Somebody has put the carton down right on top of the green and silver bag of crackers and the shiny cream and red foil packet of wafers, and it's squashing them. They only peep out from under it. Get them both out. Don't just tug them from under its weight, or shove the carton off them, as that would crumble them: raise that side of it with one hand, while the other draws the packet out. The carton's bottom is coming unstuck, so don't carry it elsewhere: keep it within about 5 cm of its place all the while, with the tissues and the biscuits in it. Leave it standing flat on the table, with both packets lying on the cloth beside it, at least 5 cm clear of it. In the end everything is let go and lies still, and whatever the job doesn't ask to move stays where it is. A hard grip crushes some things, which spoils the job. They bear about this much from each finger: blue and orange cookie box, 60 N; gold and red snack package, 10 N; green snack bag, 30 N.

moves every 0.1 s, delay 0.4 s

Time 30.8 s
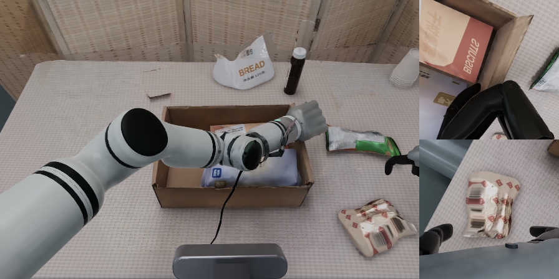C554 R595647320474593475452510587087e610543272 L548661365502600500592498538017e468579303

L500494500501501501506
L500494498500500500505
L500493500
L500493500
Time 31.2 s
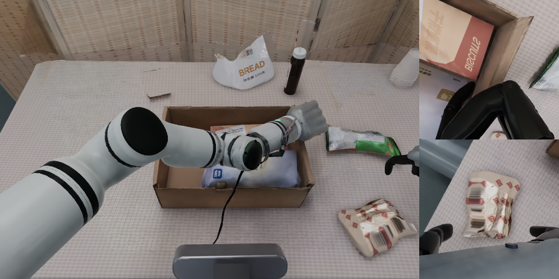C554 R595647320474593475452510587087e610543272 L548660365502600500592498539039e468579303

L500493500
L500493499
L499494499502501500508
L499494499502501500508
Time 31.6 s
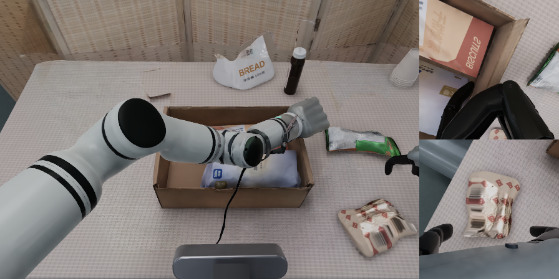C554 R595647320474593475452510587088e610543272 L548657365503600499592497540041e468576305

L498494499501500500505e502489502
L498493500e503488501
L499492500
L499493500
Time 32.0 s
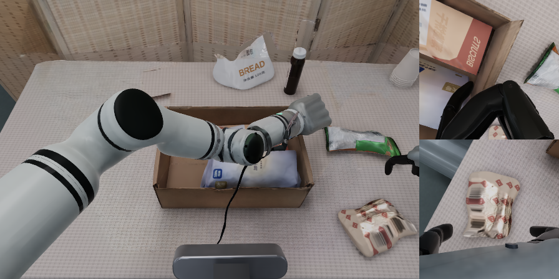C554 R595647320474593475452510587088e610543272 L548655364504600501592496539045e468572306

L499493500
L499493499501500500500
L499496499
L498496499500500500512
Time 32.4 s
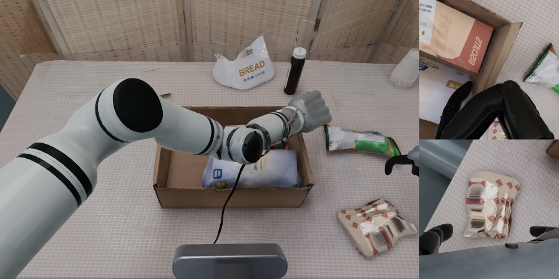C554 R595647320474593475452510587088e610543272 L547651364505600501591496540045e468569307

L497495499500500500512
L497494499501500500508
L497494499501500500505
L496494498
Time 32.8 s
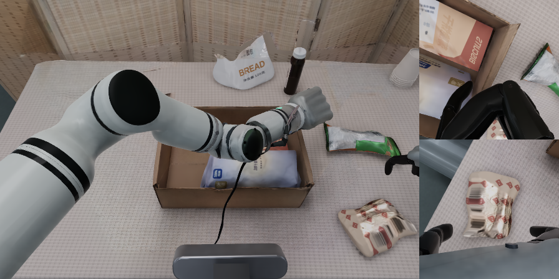C554 R595647320474593475452510587088e610543272 L547649364506600500591495541049e467566307

L496493499
L497494499501500500500
L497494499
L498496498
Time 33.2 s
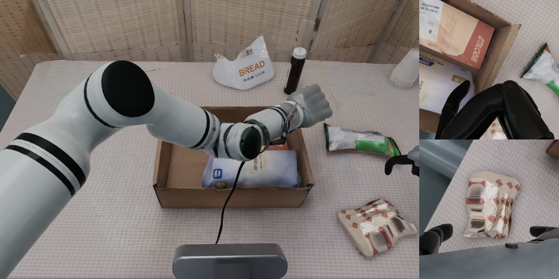C554 R595647320474593475452510587088e610543272 L546646364507600501590493542054e466564308

L497496499500500500514
L497495498500500499514
L496495498501499499508
L496495499
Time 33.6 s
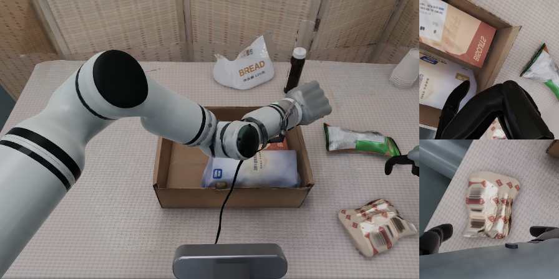C554 R595647320474593475452510587088e610543272 L545644364508600501590493543054e465561309

L496495498
L496494499500500500500
L496494498
L496494498501500499500
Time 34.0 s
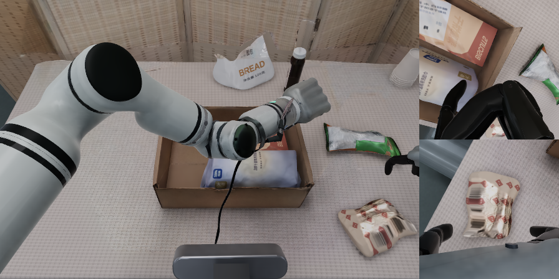C554 R595647320474593475452510587088e610543272 L543642363509600501589491544064e463559309

L497496499
L496497499500500500516
L496495498500499500516
L496494498501499500509
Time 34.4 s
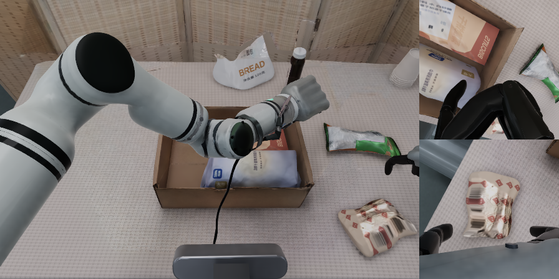C554 R595647320474593475452510587088e610543272 L542639362511599502589490545064e462557310

L497494498501500500500
L496494498500500500500
L495494498500500499500
L496495498
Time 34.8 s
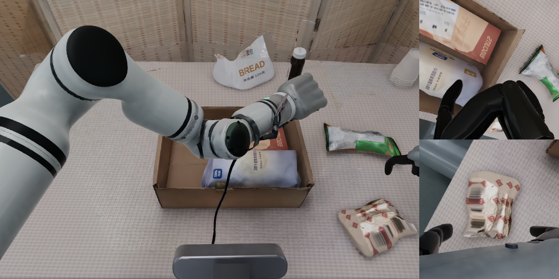C554 R595647320474593475452510587088e610543272 L540637362512599502588489547076e461555310

L496495498501499500500
L497496499
L498496498500500500514
L496495498500500499514
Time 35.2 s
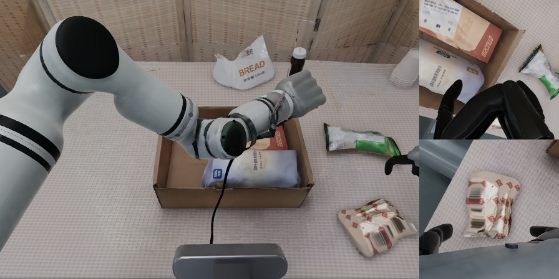C554 R595647320474593475452510587088e610543272 L539635361513599502587488547076e459553310

L496494498501500499508
L496495498
L496495498500500500500
L495494499500499499500
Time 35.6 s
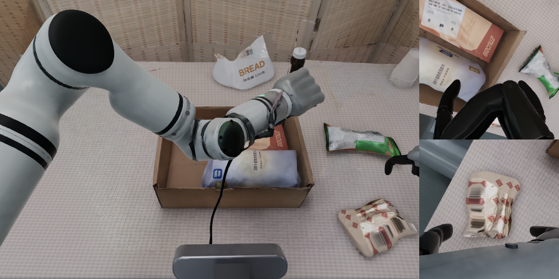C554 R595647320474593475452510587088e610543272 L538632361514599502586486549086e458552311

L495494499
L497496498
L499498499
hold
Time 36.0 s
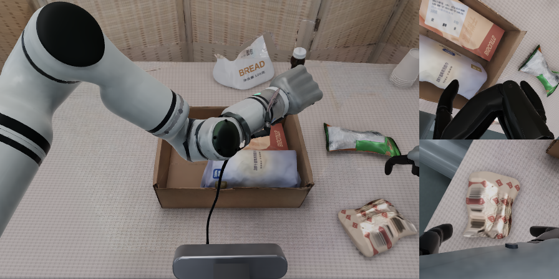C554 R595647320474593475452510587088e610543272 L536630360516599502585485550086e457550311

hold
hold
hold
hold
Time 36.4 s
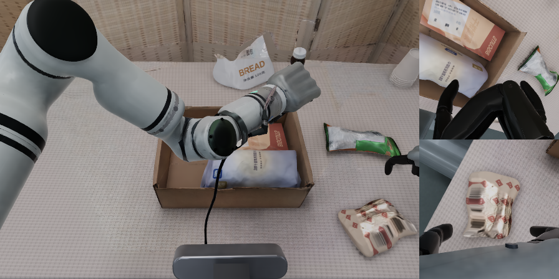C554 R595647320474593475452510587088e610543272 L535629360516599503585485550086e456549311

hold
hold
hold
hold
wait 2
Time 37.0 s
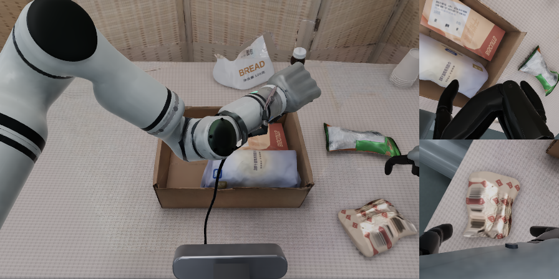C554 R595647320474593475452510587088e610543272 L535629360516599503585485550086e456549311

hold
hold
hold
hold
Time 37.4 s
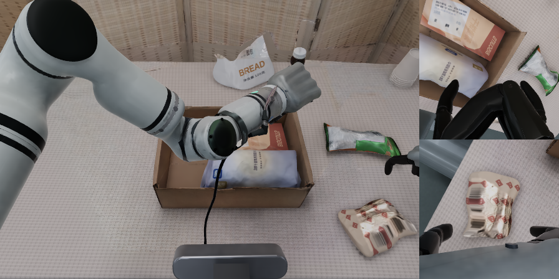C554 R595647320474593475452510587088e610543272 L535629360516599503585485550086e456549311

done
